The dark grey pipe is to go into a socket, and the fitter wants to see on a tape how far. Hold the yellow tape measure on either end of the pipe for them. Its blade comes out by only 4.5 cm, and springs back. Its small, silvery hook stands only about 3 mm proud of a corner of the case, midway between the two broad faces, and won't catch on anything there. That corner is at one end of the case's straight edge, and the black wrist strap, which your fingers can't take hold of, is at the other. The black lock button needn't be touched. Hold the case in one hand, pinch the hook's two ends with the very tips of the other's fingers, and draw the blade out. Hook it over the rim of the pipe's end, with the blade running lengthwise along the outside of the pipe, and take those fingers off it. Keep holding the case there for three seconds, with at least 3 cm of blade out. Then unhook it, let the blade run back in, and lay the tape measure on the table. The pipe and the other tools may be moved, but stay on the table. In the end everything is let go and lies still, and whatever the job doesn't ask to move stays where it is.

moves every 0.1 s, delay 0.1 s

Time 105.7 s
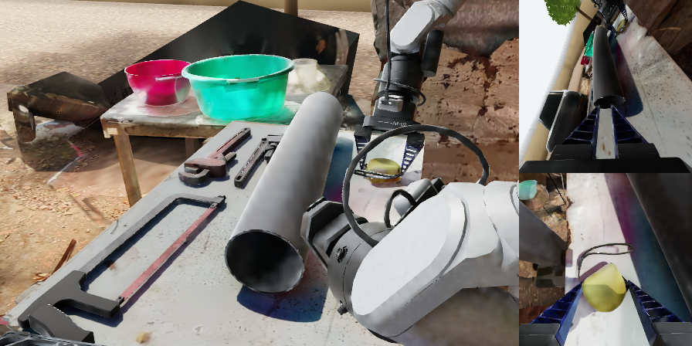C524 R566613505474579444409500542079e626503547 L520583389486534593557580480022e566503311

R500500500500500500460
R500500500500500500460
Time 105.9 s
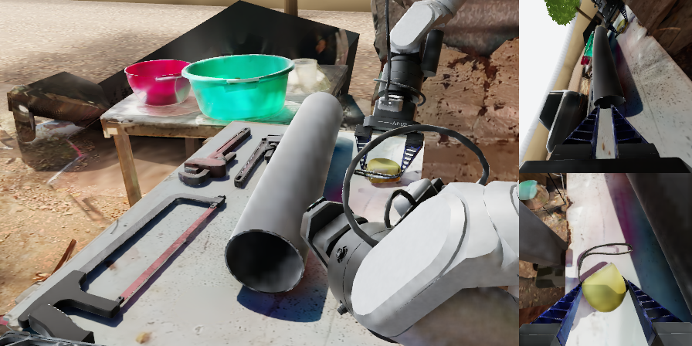C524 R566613505474579444409500542079e626503547 L520583389486534593557580480022e566503311

R500499500500500500460
R499490498501499500490
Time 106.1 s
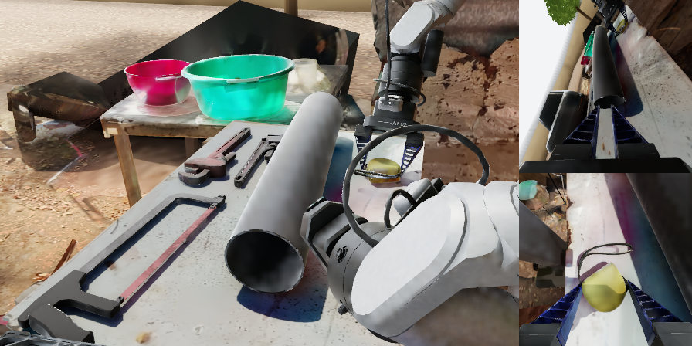C524 R566613504474579444409500542079e627503547 L520583389486534593557580480022e566503311

R497481495502499501490
R492473490503497503490
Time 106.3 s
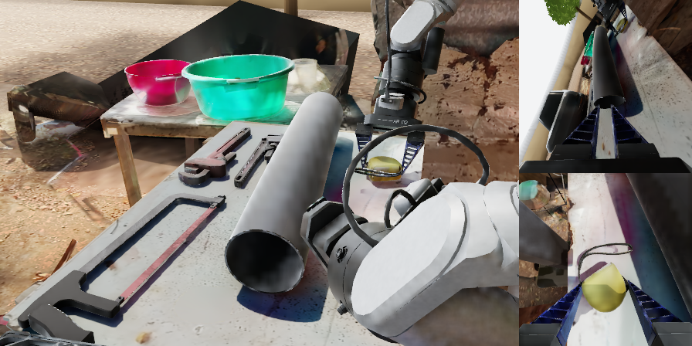C524 R566610504474579445409499542079e627500548 L520583389486534593557580480022e566503311

R491470486504495504490
R488468484504494505490
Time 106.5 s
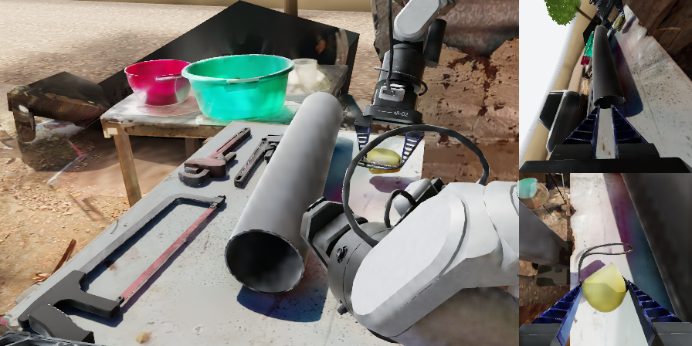C524 R564604501474581447408496539079e627496548 L520583389486534593557580480022e566503311

R492480489502496503490
R491483487503496503490
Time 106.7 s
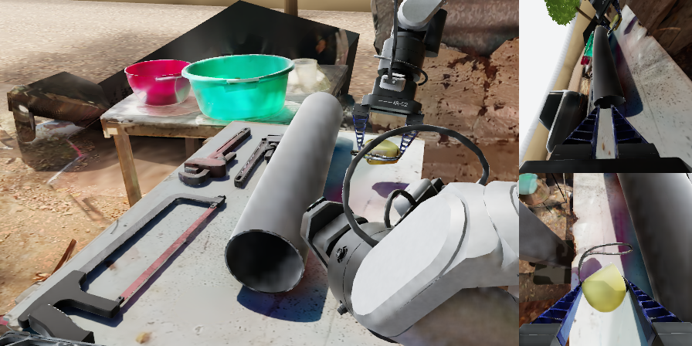C524 R562598498473581448407493536079e626493547 L520583389486534593557580480022e566503311

R488479484506495504490
R482473478507492507490
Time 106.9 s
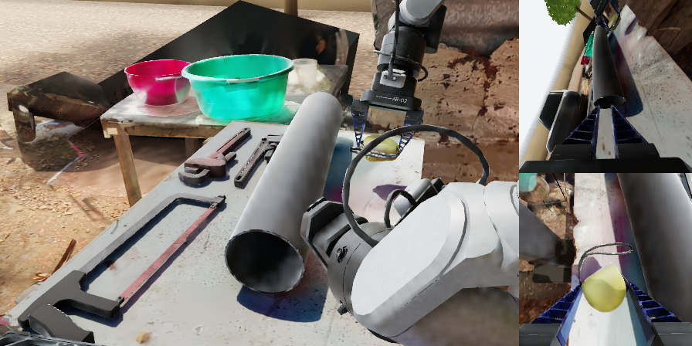C524 R560595496473582450406490533079e625491547 L520583389486534593557580480022e566503311

R489483486504495505490
R489486483504494504490
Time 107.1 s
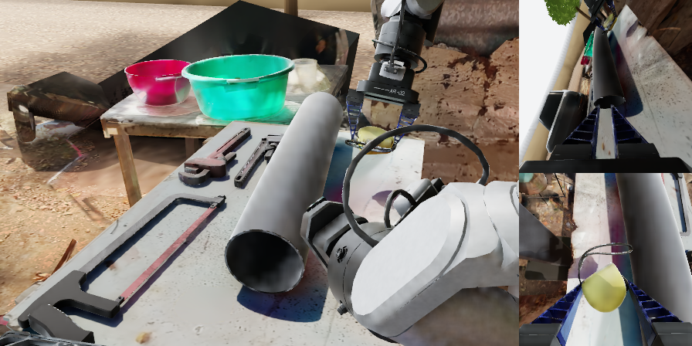C524 R557591492472583452406485529079e624489547 L520583389486534593557580480022e566503311

R484484480507493505490
R480479474507491507490
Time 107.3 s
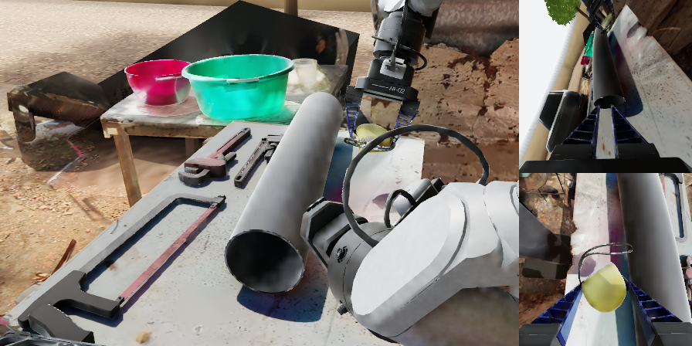C524 R554588489471585455405480524079e621488546 L520583389486534593557580480022e566503311

R481482474507491507490
R479483473508490508490
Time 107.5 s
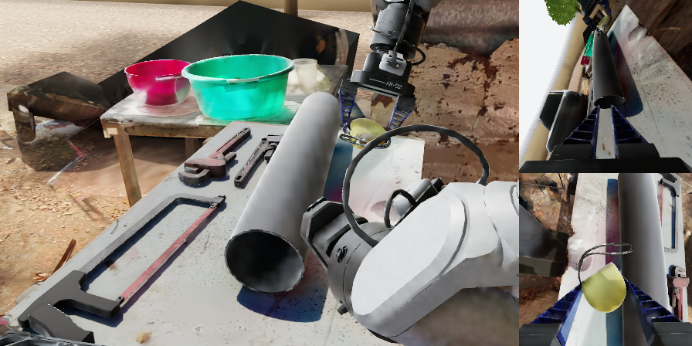C524 R550585484470586458405475518079e616487545 L520583389486534593557580480022e566503311

R482485477507491507490
R482486476508491507490
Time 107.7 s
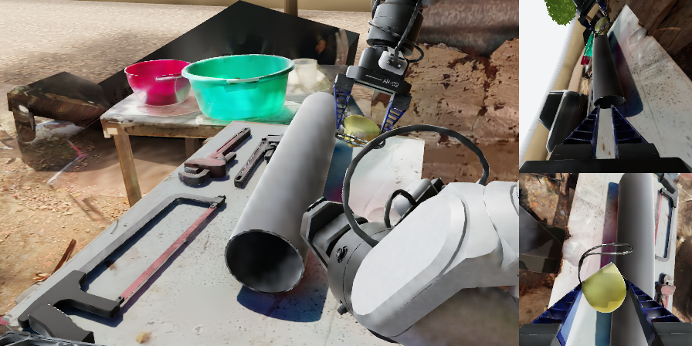C524 R545581478468587462405468508079e610488544 L520583389486534593557580480022e566503311

R479488475509491507490
R482488476506492507490
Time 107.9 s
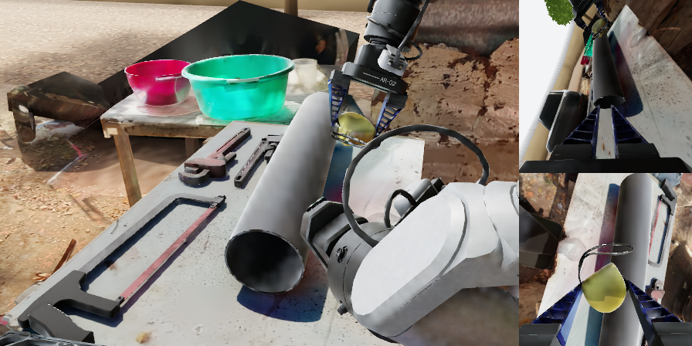C524 R541579473466587465407464500079e604488542 L520583389486534593557580480022e566503311

R482490479507492507490 L496500504499500494500
R480491475509490508490 L493499507499500488500
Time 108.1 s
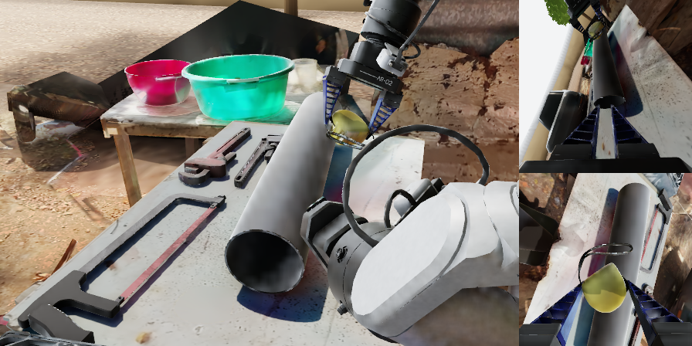C524 R539578470465588467408461495079e600489540 L520584390487535593561577479022e565503312

R482491479507492507490 L493498506499500492500
R482492480507493506490 L492500506498499491500
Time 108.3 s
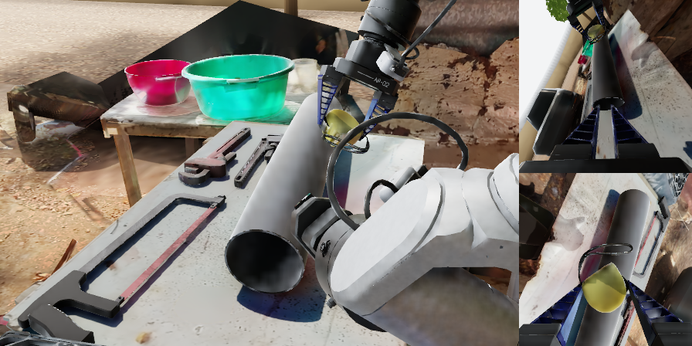C524 R536576465462587470411457486079e594489537 L518583392490536593566573479022e563502312

R478492476510491508490 L492500508497499487500
R483492479507492507490 L492498506498500492500
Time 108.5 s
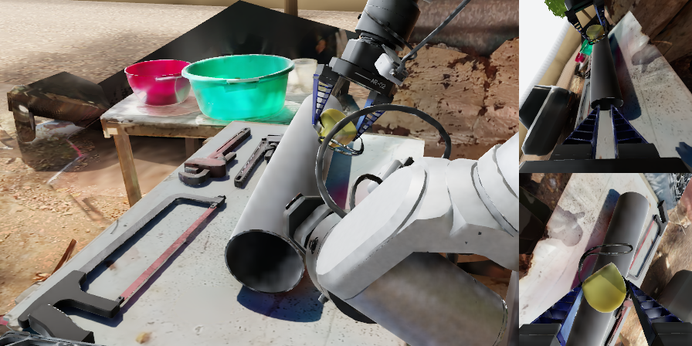C524 R531575461459588474414454477079e589490533 L517583393493539592573565478022e561502313

R484494481507493506490 L492499506499499491500
R479495477510491508490 L492500507498498486500
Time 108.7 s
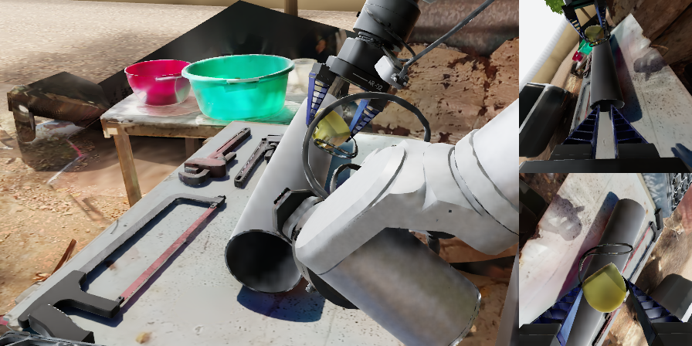C524 R529574458458587476417452471079e583490528 L516583394495540592578559478022e559502314

R484495480506493507490 L493498506499499492500
R484496482507493507490 L492499506498500492500
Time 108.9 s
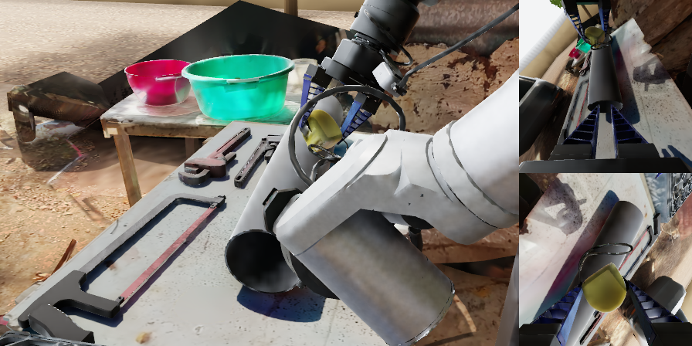C524 R524573452454586479423449462079e578491523 L514583396498542591583551478022e557502315

R479496478510490508490 L491501508497499486500
R486496482506493506490 L491497507499499492500
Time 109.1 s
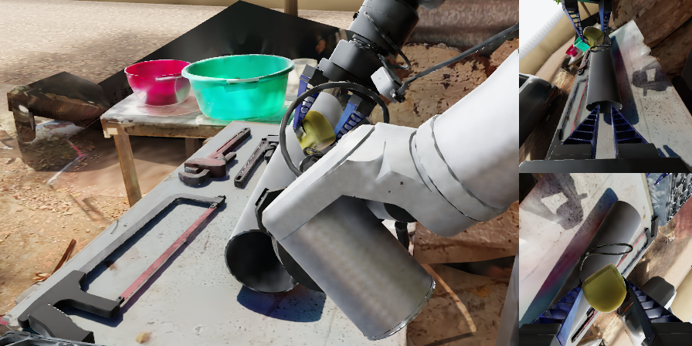C524 R521573448451585480428448454079e575491519 L513583398501543590587544478022e556503316

R485498485507494506490 L492498506499499491500
R481499477510490508490 L492500508498499485500
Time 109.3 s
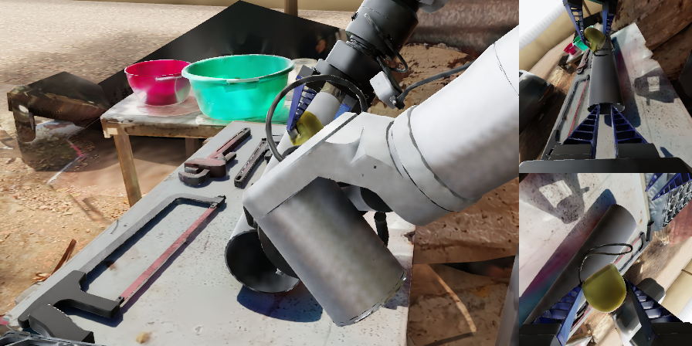C524 R518572444448584483434448447079e571492513 L511582400505544590591534478022e553504318

R478497471511488510490 L488498511498499485500
R479499475512489510490 L488498510498499485500
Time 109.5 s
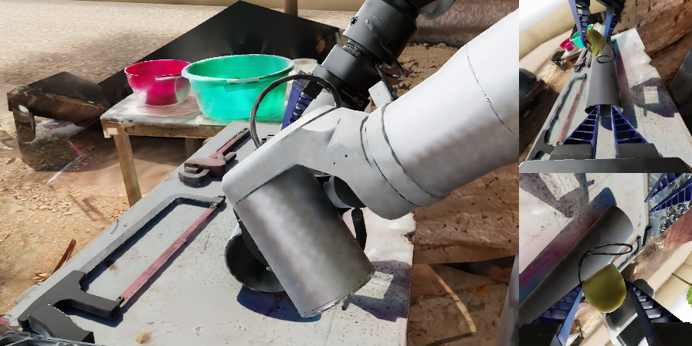C524 R514572439445582484440448439079e568492508 L510582402508545589594526478022e551505320

R480501475512489510490 L488498510498499485500
R481501476511489510490e489498466 L488499509498498486500
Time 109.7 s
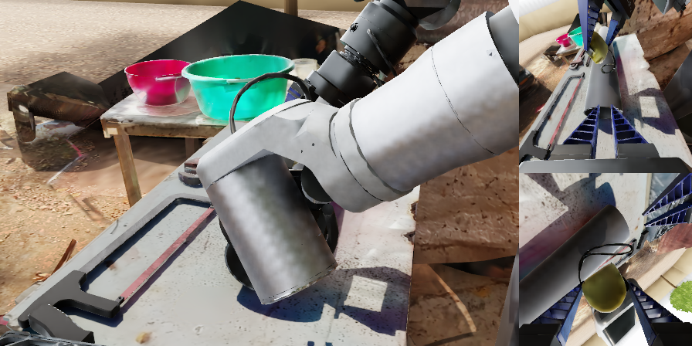C524 R510573432440578487452450428079e565493499 L507582404514545588597511479022e547508323

R488501486507494506490e494495478 L492499505499499492500
R489500488506494506490 L493499504498499493500
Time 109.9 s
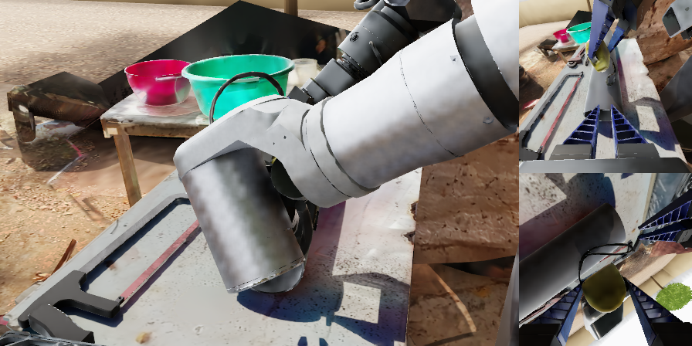C524 R508573430438577487456452425079e564493496 L506582405515544588598507479022e545509325

R488501486507493507490 L493500505498499490500
R490502486507494506490 L493499506499500491500
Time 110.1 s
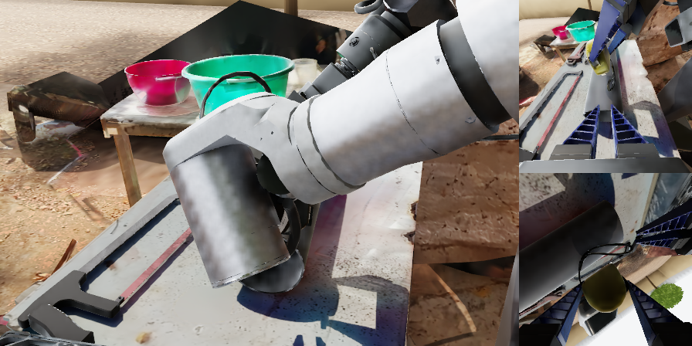C524 R506573427435575488462454420079e563493492 L505581407518545588598499480022e543510327

R493500492504496504490 L495500503499499495500
R493500494504497503490 L495499502499499496500
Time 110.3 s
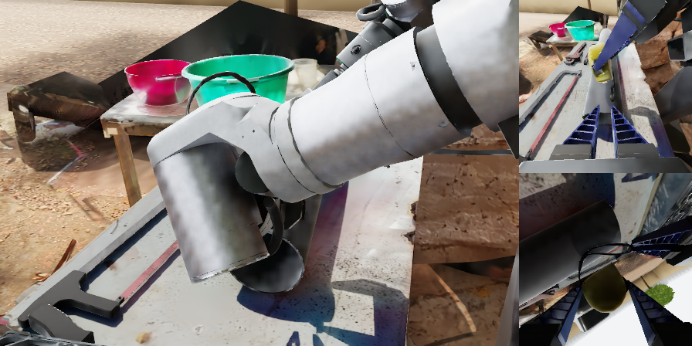C524 R505574425433573488466455417079e562493489 L504581408520544587598495480022e541511329

R493501493504496503490 L496500502499499495500
R494500492503496504490 L496500503499500495500
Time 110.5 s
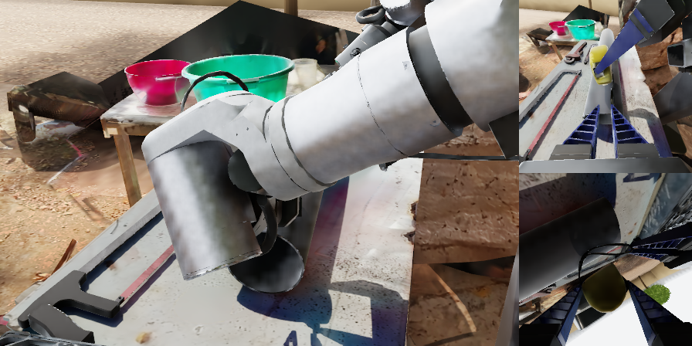C524 R504574424432573488469457415079e562493488 L503581408521544587598491481022e540512330

R495500495503497503490 L497500502499500496500
R496500495503498502490 L497500502500499497500
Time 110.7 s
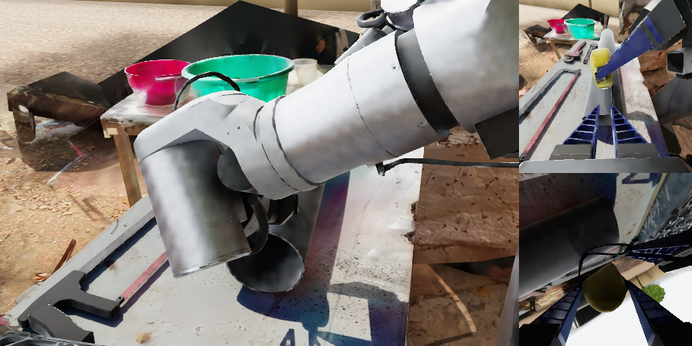C524 R503575423431572488472458414079e562494486 L503581409522544587597488481022e539513332

R495500495503498503490 L498500501500499497500
R496500495503498503490 L498500501499500496500
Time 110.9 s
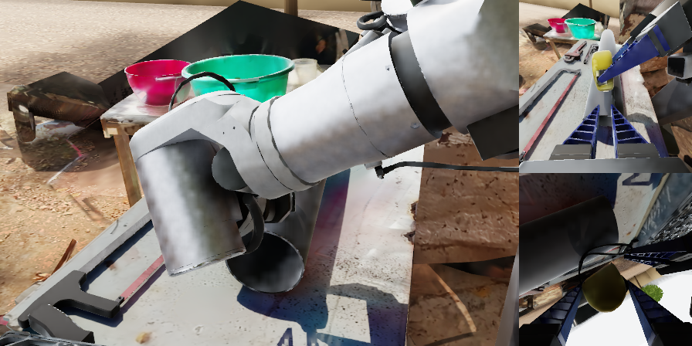C524 R502575421430571488473460412079e562494485 L503581409523544587597486481022e539513333

R496500496502498502490 L497499501499500497500
R496499497e500506500 L497500500
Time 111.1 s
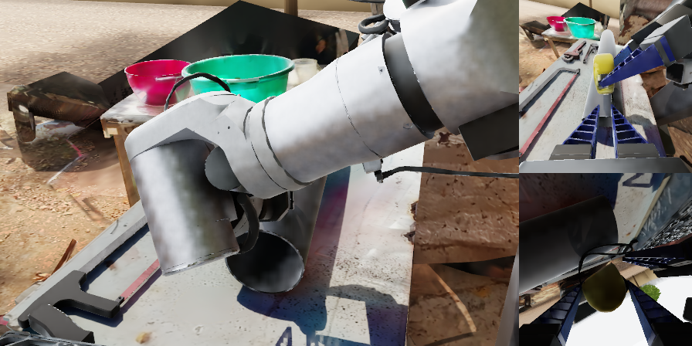C524 R502575421430570489475461412079e562495484 L502581410524544587597484481022e538513334

R498499498e500505501
hold
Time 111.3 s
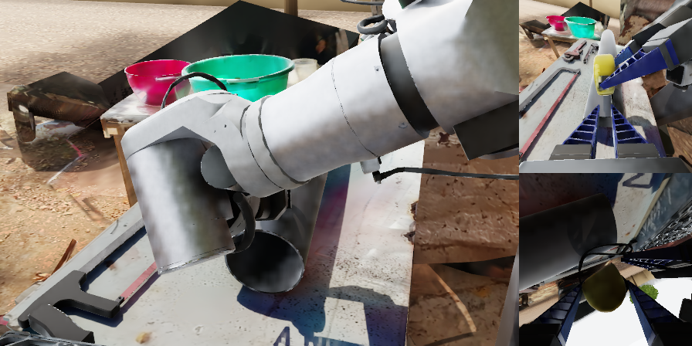C524 R501575420430570488476461411079e562495484 L502581410524544587597483482022e538514334

hold
hold
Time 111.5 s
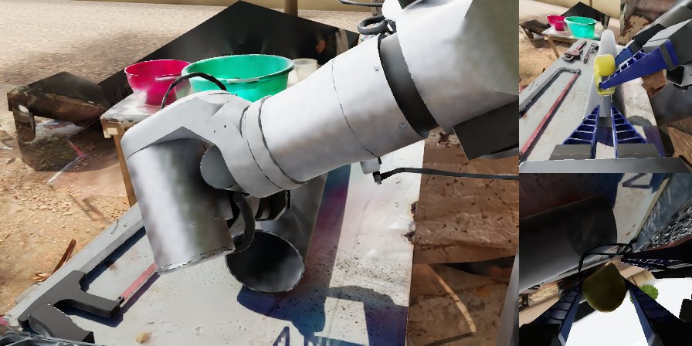C524 R501575420429570488476461411079e562496484 L502581410524544587597483482022e538514334

hold
L501501502
L502501504
L502501505
